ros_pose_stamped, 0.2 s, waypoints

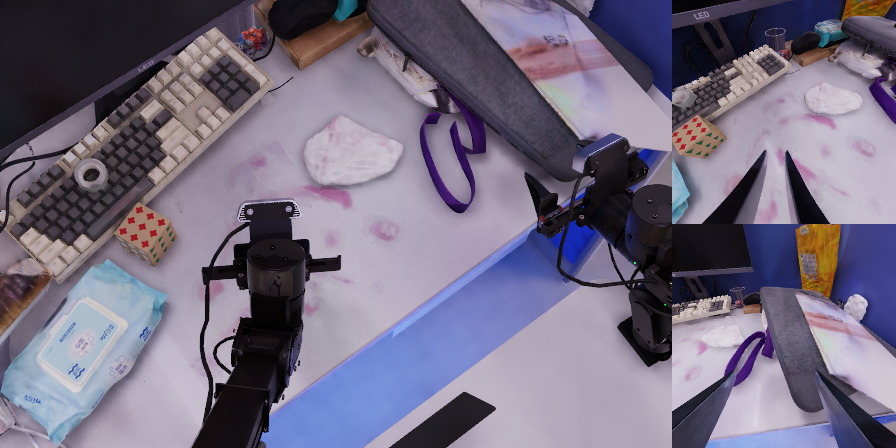R 244 -291 114, 96 3 -27, 2 -100 -5, 88. L 346 98 111, 80 -30 -53, -39 -92 -8, 17. Camera -77 236 1122, 36 -20 -91, -49 -87 0
right_pose: {position: {x: 0.2443, y: -0.2907, z: 0.1135}, orientation: {x: -0.798, y: 0.010, z: -0.602, w: 0.025}}
right_gripper: {position: 0.0878}
left_pose: {position: {x: 0.3460, y: 0.0975, z: 0.1113}, orientation: {x: 0.852, y: -0.194, z: 0.482, w: 0.064}}
left_gripper: {position: 0.0174}

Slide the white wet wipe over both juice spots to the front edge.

left_pose: {position: {x: 0.3553, y: 0.0783, z: 0.1080}, orientation: {x: 0.857, y: -0.210, z: 0.466, w: 0.069}}
